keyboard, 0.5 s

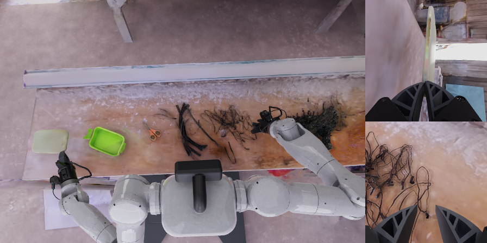R 354 1182 369, -24 86 45, 89 0 46, 26. L -585 1143 214, -44 25 86, -11 -97 22, 8. Camera 1239, -2 95 31, 100 2 0

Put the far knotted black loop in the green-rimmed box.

R> f26 s1 x1 L> x8
